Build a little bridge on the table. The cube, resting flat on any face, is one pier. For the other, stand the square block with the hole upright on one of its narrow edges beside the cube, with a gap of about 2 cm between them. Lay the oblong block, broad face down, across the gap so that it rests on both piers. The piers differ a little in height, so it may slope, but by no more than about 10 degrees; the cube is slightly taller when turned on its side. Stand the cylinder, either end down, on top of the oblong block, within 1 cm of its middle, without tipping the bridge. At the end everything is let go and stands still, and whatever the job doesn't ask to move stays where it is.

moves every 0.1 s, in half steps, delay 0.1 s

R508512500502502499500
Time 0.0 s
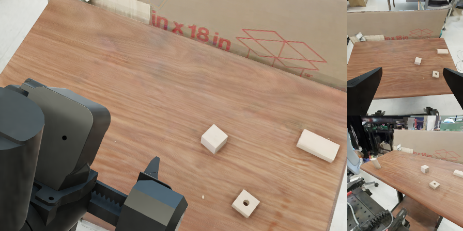C564 R488591290535566567588501453086

R516524500505502497500
R535552498509506496500
R548570495514508495500
R566592491516510491483
R576604489517510490483
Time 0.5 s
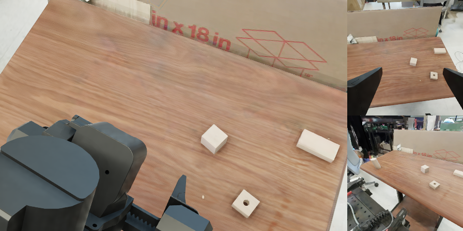C564 R498606289541559570585503448075

R581612486513510489483
R581616486511510490495
R578612489508510492494
R576610493508506494506
R564596498505504495500
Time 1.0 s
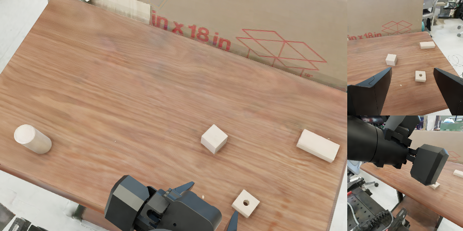C564 R516632285550550571581502441058

R553586502503500495500
R537560511503498495500
R524546512
R514524511503498497500
R509514506
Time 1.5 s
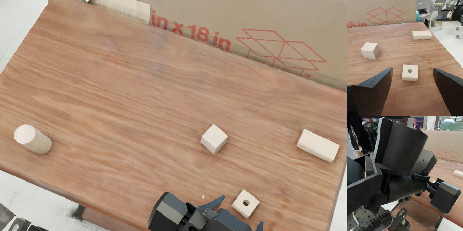C564 R526650287552546572581501441057

R503502505
hold
hold
hold
R504508507
R507518512500498500500
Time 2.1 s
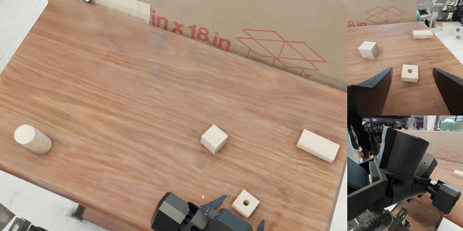C564 R527651287552545572581501441057

R510524517500496498500
R512528519
R510528519
R511524515
R508516510500498500493
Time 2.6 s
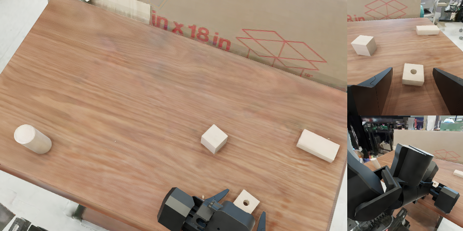C564 R529658292551545574582500443057

R504512507500500500493
R505506505500500500467
R503504505500500500473
R502502500500500500482
R500500500500500500494
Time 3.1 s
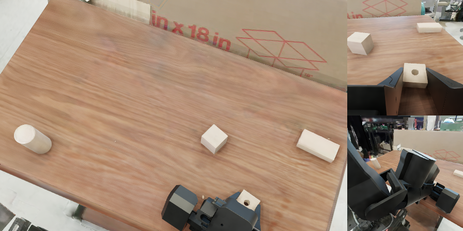C564 R530660293550545574583500444027

R500500500500500500494
R500500500500500500493
R498492500504504509490
R498482500507506516504
R491466496512514536500
R483452494517520551500
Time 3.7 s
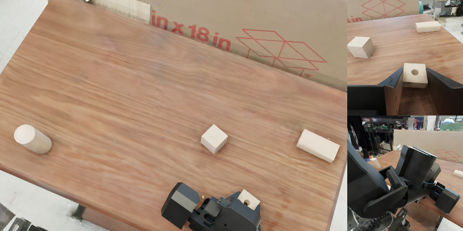C564 R529657292549548573579511440027

R467446501519526570490
R452446511518528580490
R445456532513528587504
R446464547506530590500
R453476561498532588500
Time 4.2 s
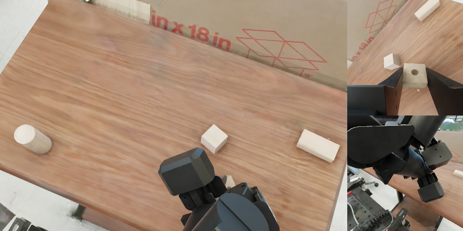C564 R519646297527567569534560428026

R460486567490536588500
R472496569482540584500
R477500571477544583500
R486510569474548576500
R490512568472548569500
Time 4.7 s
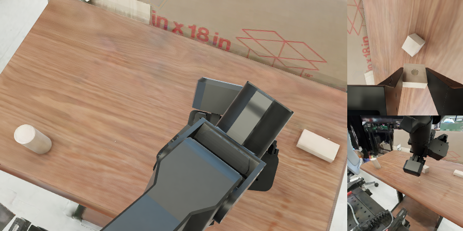C564 R512645313497584554469550419027

R499518555473544555500
R504520544475542546500
R506522528480532532500
R502518517484524525500
R500510508491514514500
